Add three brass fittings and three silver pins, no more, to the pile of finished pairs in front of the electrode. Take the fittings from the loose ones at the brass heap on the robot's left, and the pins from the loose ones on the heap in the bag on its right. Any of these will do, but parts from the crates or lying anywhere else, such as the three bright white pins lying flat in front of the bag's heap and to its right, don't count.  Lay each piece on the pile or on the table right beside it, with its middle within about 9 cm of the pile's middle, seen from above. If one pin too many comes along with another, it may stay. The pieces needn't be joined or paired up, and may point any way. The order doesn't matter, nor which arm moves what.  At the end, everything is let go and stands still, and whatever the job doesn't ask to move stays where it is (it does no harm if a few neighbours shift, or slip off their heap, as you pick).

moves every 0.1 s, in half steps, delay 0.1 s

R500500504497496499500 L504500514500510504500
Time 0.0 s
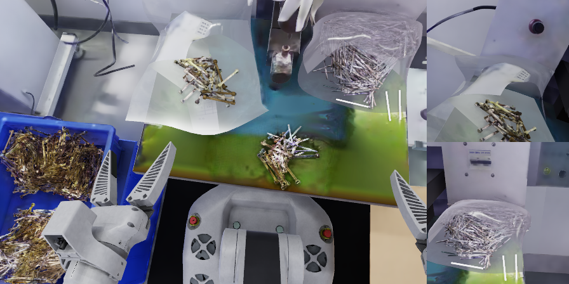C571 R583638272510540591599499489119e545596116 L454635289513535593595470498119e446596126

R500500512496490500500 L505500527501522509500
R501496521493484500500 L515496543501532513500e405576563
R501496525491480501500 L518494552502536515500e384580583
R500492531489478502460 L521496553501538516460
R499492533489478502460 L519496549498538515460
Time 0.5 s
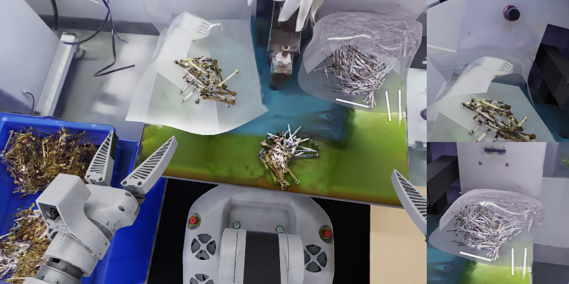C571 R584640276498549587600500503100e555608125 L456636297532538587595481474099e428608140

R499488536490480499460 L515498547496538517460
R500490538490480499460e610574601 L515498547496538517460
R500492538488480500460e622560613 L513500544494536518460
R504494537486480499469 L509502541493536519478e386464620
R505494542484482501484 L507504538491536520494e390440619
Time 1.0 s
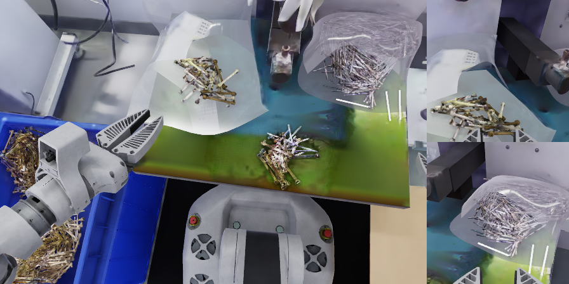C571 R583640282483558580598503519022e577624145 L460637307550547573585489448023e406613166

R507492545484484501494 L502506537491536520500
R516496544481490500500 L504506533488536519500
R517500546478492499500e661412589 L504502533488534519500
R520502551474496500500e644406604 L502500534488534519500
R519502554471498499500e622402613 L500498535490532518500
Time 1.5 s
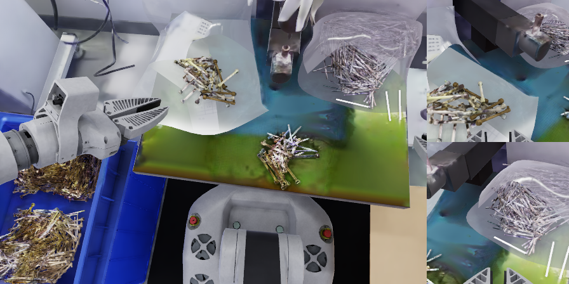C571 R581641292471569566595512529010e610616169 L463641313562564545564492423018e385593198

R521500553473504498500e601396600 L498496539490532518500e478378612
R524494554479510496500 L498494539488532519500e494380616
R519496547482514497500 L488486545492530521500
R514498541482516497500e551390553 L490472556496530521500
R513496539483518496500e542392549 L495462564500532519500
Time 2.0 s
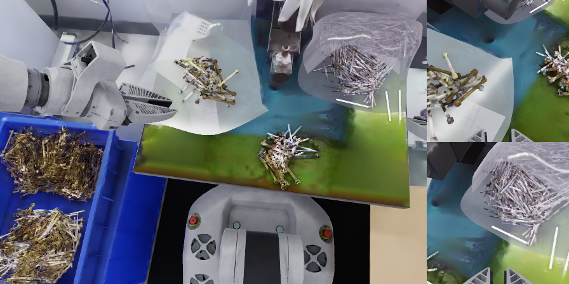C571 R581644301473582551596520519010e628594188 L465649316560579515541487410018e385571226

R514494538486518497500 L506462562499534517500
R515484543489518497500 L516462563499536514500
R517474551491520496500 L523468561500534512500
R506466560492520498500e476546587 L514466569506534513500
R489464563494516501500 L514466569507536515500e580380596
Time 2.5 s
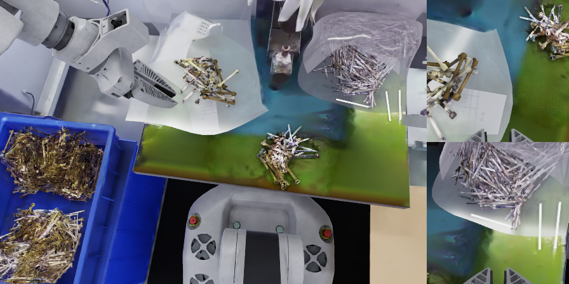C571 R583647306482590540598520499010e632582201 L466653322548587492515483403018e398560251

R487482551490516504500 L516470572511540517500e598388590
R487490548489518505500 L516472579515542517500e614400585
R499472564492520503500 L523472582520542513500e609428567
R503464573492520503500 L528476576521540511500
R495466583494518506500 L526498554520538509500
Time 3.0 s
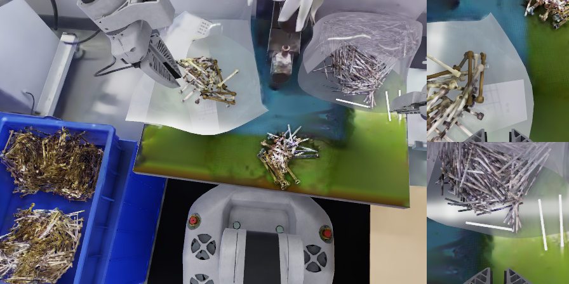C571 R580652312484595527596521481010e628579219 L469652336533593486484490402018e417543268

R491472588494518506500 L520512544521536511500
R485496578491514508500 L517520539520536509500
R483498583495510510500 L518524536519536507500e543496516
R477516573494506513500e455488568 L517530532520534506500e538494512
R473526563494502513500e453488562 L521518534522534505500
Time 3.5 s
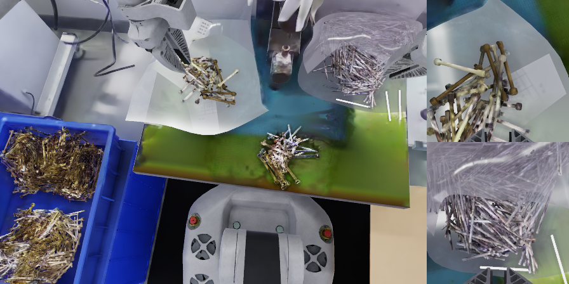C571 R578652329480595523591526469010e621574234 L471657344522597493458503409018e428543273

R483500548501500509500 L514508522514522503500
R486510534500502507500 L512514512510518505500
R488526531497502507500 L506522513513520506500
R486532527497502507500 L511522510512522504500
R488524515e476496522 L509514506507514503500e517496504
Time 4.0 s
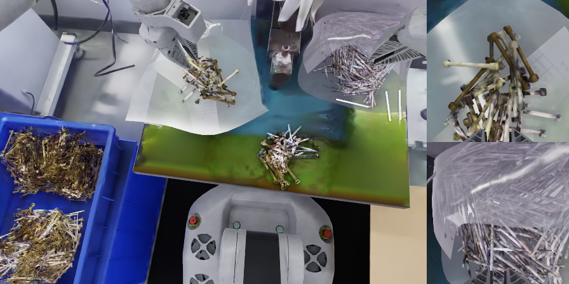C571 R574656341472593522588534466010e612574245 L474662350517599503439513421018e432543274

R491522508498500504500e483494515 L507514500504512502500e515494502
R492510514 L510506508507512500500
R492512510499500503500 L506508506507510500500
R495516503 L504510500506508501500
R496518500498500501500 L503508501504506502500
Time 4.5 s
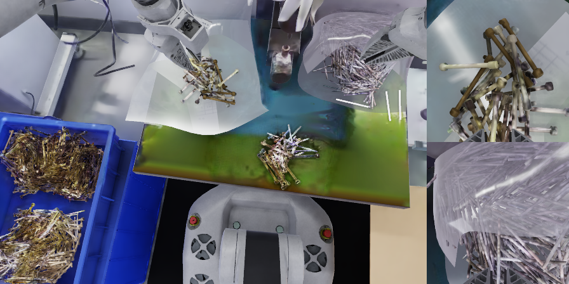C571 R572660344470593521587536466010e608574248 L475666350516599506433515428018e433543274

R496516500 L501506502503506501500
R497516499498500501500 L501506502503506501500
R497516499 L503508501504506502500
R497514499498500501500 L502510499504506502500e508496502
R499510498 L500504500
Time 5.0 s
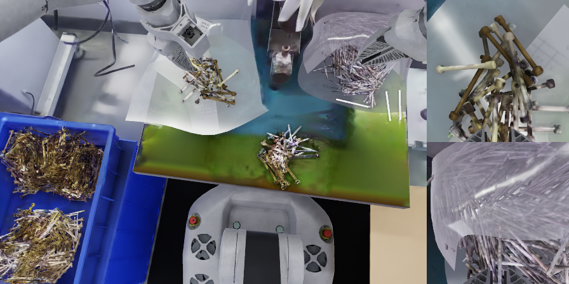C571 R571662345469593521586537465010e606575249 L474668350514599508429515431018e433543274

R501508497 L507494503
R502506496 L507496500
R501506494 L506498499
R502506496
R502506496
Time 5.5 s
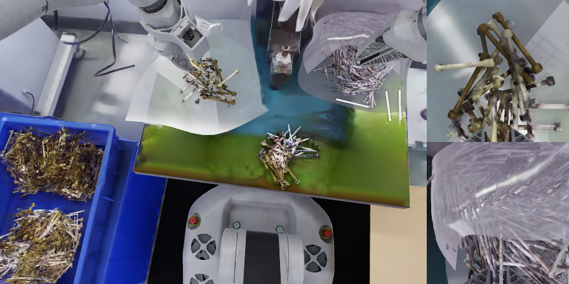C571 R571663344468593521586537465010e605576250 L475668351514599508429516432018e433542274

R501504497
hold
hold
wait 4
R499506503 L503508501
R496514505 L507514500
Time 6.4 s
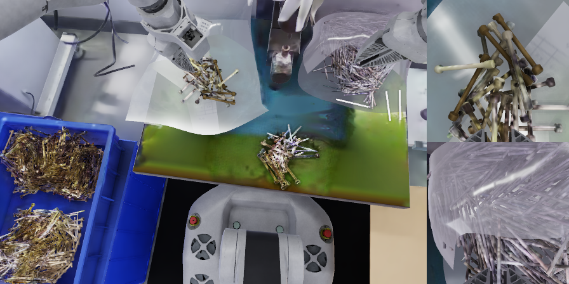C571 R571664344469593521586537465010e605576250 L476668351514599508429516432018e434542275

R493510504 L504514500
R492510503 L503512501
R494510501 L502512503
R494508501 L499510503
R494506501 L499510503
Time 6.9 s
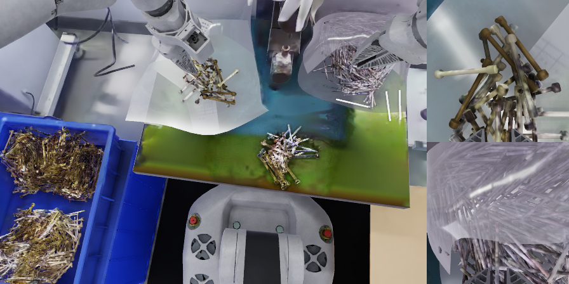C571 R570666345469593521586537465010e603577251 L477670351514599508428516432018e435543275

R494506501 L499508503
R496506500 L500508500
R496506500 L498508501
R496506500 L499508503
R496506500 L499508503
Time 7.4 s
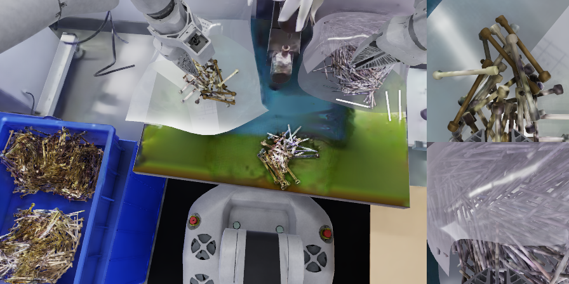C571 R570668345469593521586537465010e602578251 L477672351515599508429516432018e436545275

R497504502 L498506501
R497504502 L498506501
R496502500 L497504502
L497504502
L497502502
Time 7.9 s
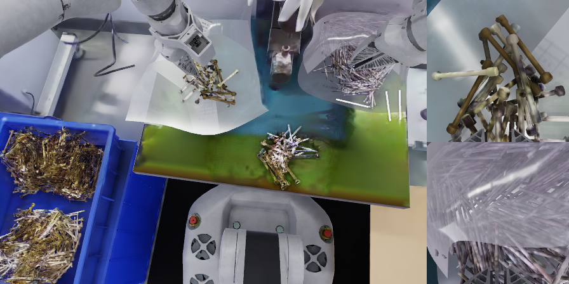C571 R569669346469593521586537465010e602578251 L478673351515599508429516432018e436545276

hold
hold
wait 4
R498502501
R500502500498500501490 L500500500500500500482
R500502500498500501490 L500500500500500500482
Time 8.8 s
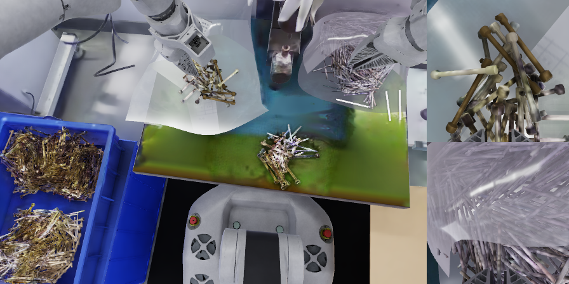C571 R569669346468593520586537465006e601578252 L477673351514599508429516432011e436545276

R501500502
hold
hold
R502492499 L500492500
R502486499 L499486498
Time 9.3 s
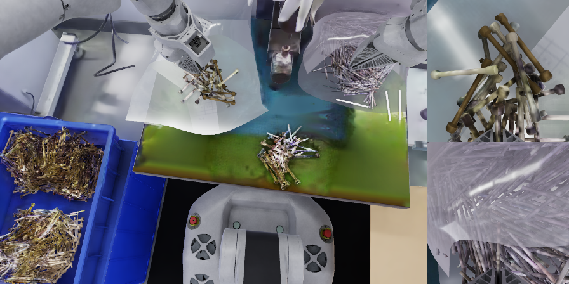C571 R569669345468593520586537465002e602578251 L477673351514599508429516432004e435544275

R497470488 L498472485
R495458477 L496460474
R495446461 L489448460
R494438452 L488442446
R498458471 L491460466
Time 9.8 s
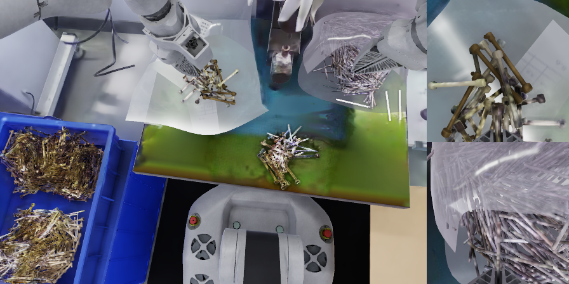C571 R567661336469593519587536465002e610575246 L477664342515599508428516432004e429538272

R504478495 L493480493
R501488506 L496496500
R498490508
R498490508
R498490508
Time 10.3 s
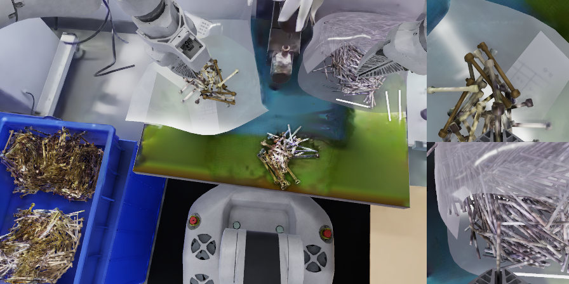C571 R568659335469593519586536465002e615574242 L476662341515599508429516432004e425534270

R496492505
R497496502
hold
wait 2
R491504485503492501498 L519502481502498499497
R482510471506482499498 L538504462505496497497
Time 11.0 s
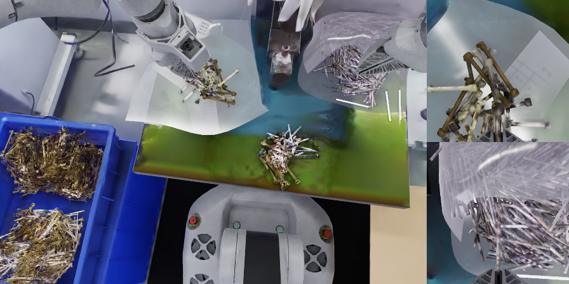C571 R566658335468592520587538467002e615574241 L477662340514599508429516431004e424533269

R479518459506476499498 L553502453507496496497
R476520454504474500498 L555500452509496495497
R477518455504476500498 L553500456507498496497
R477518455504476500498 L549500453507498496497
R477520455506474499498 L554500450507496496497e489506497
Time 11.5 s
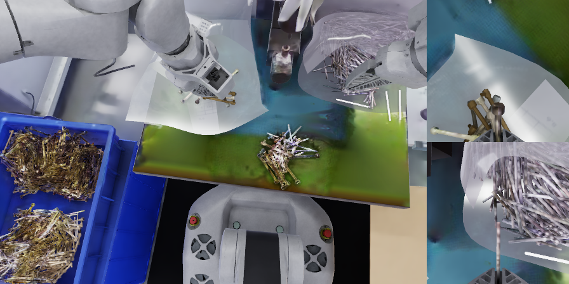C571 R560661326464592518592538488002e618575238 L490663328517597515431523431004e421531268

R477520455506474499498 L552502451507496496497e493510500
R476520454504476500498 L549508451505498497497
R478520453504474500498 L553508449503498498497
R480518456504476500498 L554506450503498498497
R477518455504476500498 L553506449503500498497
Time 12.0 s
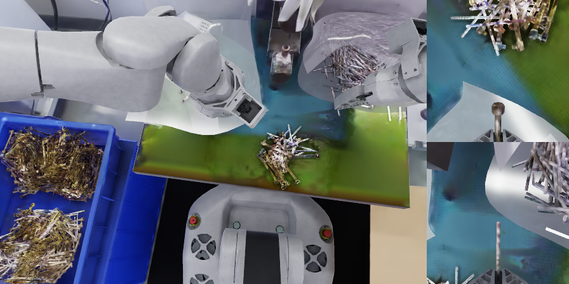C571 R554664317461591515592537511002e620577234 L503663317519596521434528430004e423532268

R476520454504474500498 L554506446502500496497
R476520454504474500498 L552506447502498496497e523522514
R477522455504476500498 L552510447
R476524454504476500498 L551516442502500499497
R479524454504476500498 L551516445
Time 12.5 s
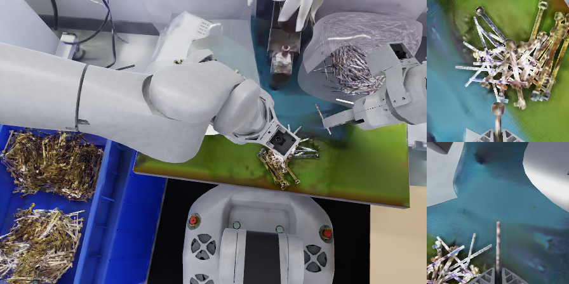C571 R548669308459590512587535533002e621579232 L516664306521595524436532430004e429535272

R488516470503486501498 L530512465
R491522477502488499498 L522520475
R493530481502488499498 L522524479502498499497
R488530477503488501498 L523526476
R490526480503490501498 L519524477
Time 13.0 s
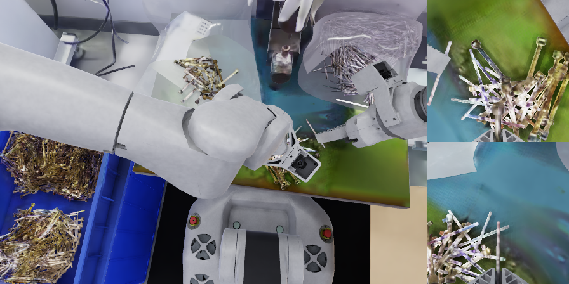C571 R545673303458590509583534545002e622581231 L522668299521594526436533430004e435540275

R494522483500492500498 L515518482
R497522488 L508516490
R499522491 L503516498
R502520492 L502514499
R503518493 L503512501
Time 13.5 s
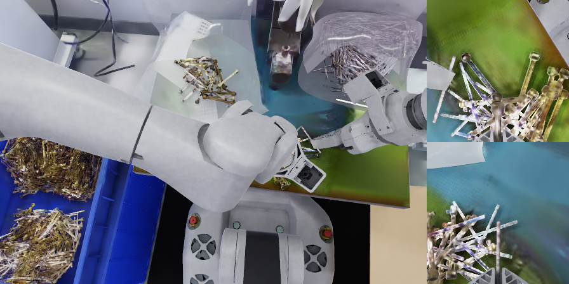C571 R544676301457590509581534548002e621583230 L523671297521594525436533430004e438543276

R503518493 L503510501
R503518493e503494501 L503510501
R502518492e503494501 L504512500
R502506503 L504508500
R503506501500500500514 L506504499501500497514
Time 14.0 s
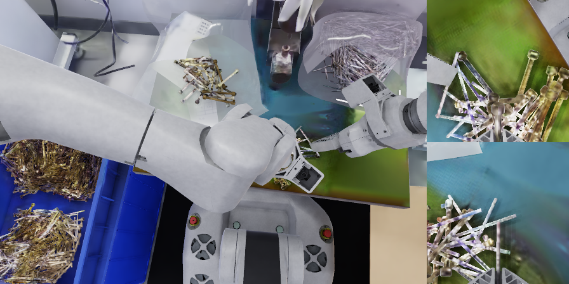C571 R544679301457590508581534548002e621582230 L523674297521594525436533430004e438545276

R502506496499500498509 L506502499501500497509
R504506495499500498507 L503502498500500500507
R503506493
R503506493
R502504496
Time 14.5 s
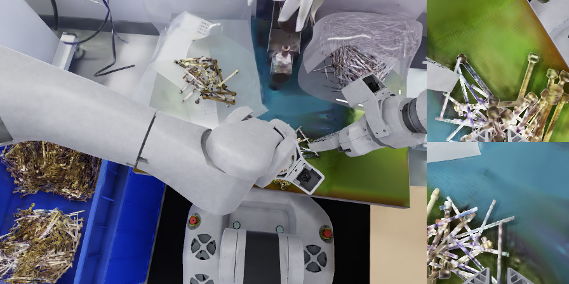C571 R544679301458590508581534547011e621582230 L524674297522594526436533430012e438546276

hold
hold
hold
hold
R500490500 L500486500505496490500
R500480500 L501470502509492480500
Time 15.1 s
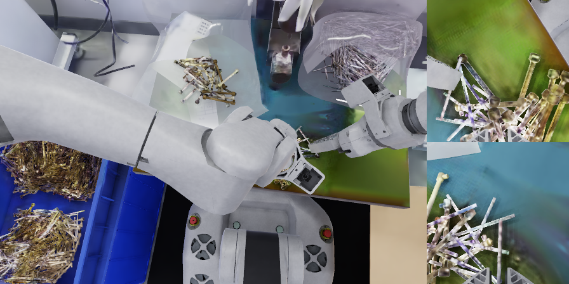C571 R544680301458590508581534547011e621582230 L524673297523594527437535430012e436546275

R505468504503498501500 L489468505508486471500
R509460511 L483468511508482467500
R521458522504498502500 L474476516505478466507
R527460528504498502500 L471482518502476468507
R534468533504498500500 L469488522499476468500
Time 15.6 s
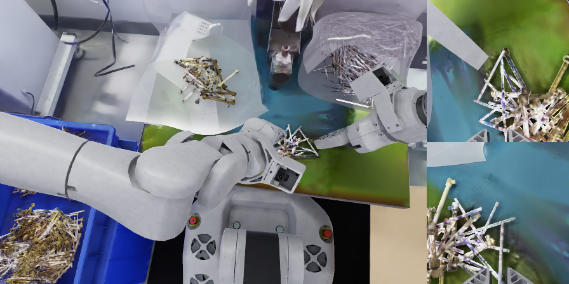C571 R548672302457590508580534550011e623579230 L521664302542582539462555426017e414554267

R535470535504498500500 L467494523497474469500
R536476536506498501500 L465496527495474470500
R538478535506498501500 L465502527493474469500
R538482535 L463502532493472469500
R538484535506498501500 L459504537492470472500
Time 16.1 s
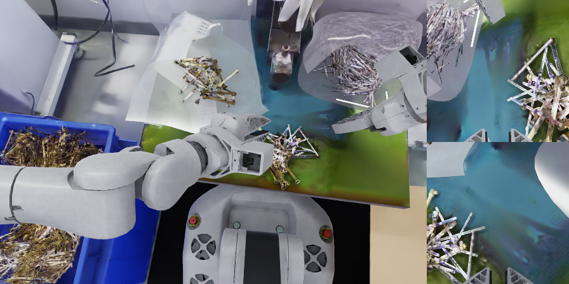C571 R557667310457590510579532552011e623576231 L513662310553570548496559419018e397560253

R537488533 L460504539489470474500
R536488532503498501500 L464504541487470475500
R537488533504498500500 L468504548487468480500
R535486535506496501500 L470504551485468483500
R535486535 L476504552482468485500
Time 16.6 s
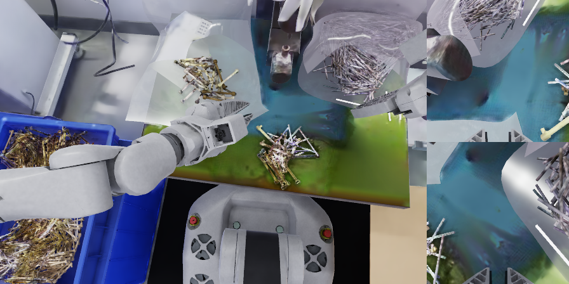C571 R568665317456589512577531556011e623574232 L503664321551566555529547417018e393562248

R535486535504498502500 L480504555481468488500
R535488535506498501500 L484504557480470494500
R535488535 L484506557477472498500
R535488535503496501500 L486504558477472500500
R534488536506496501500 L489506558476472503500
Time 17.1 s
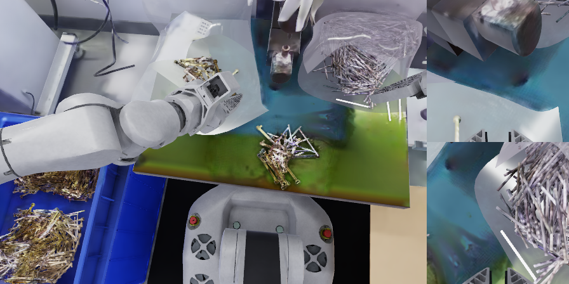C571 R578663325455589512576530558011e622573234 L498666334540575553555527421018e399561255

R532490537506496501500 L492510556475474506500e559502553
R533494534 L495510553476476508500e563504553
R517494524 L497516525483486506500
R512500523504498502500 L500516519485490509500
R515504524 L499514524486488511500
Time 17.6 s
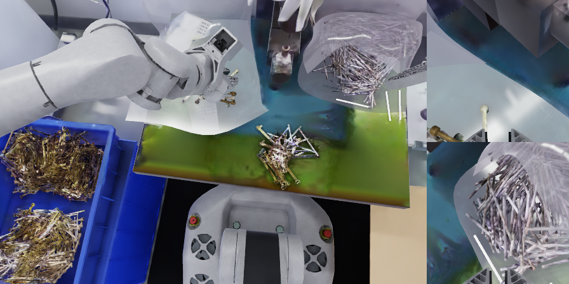C571 R584661332454588514574529560011e619573238 L495670344526586543567516428018e411560265

R515508521503498501500 L502508527487490510500
R508508514 L504504518491492508500
R501512509 L503506512491496508500
R494514506 L503508508492498510500
R492514503 L503508508494498509500
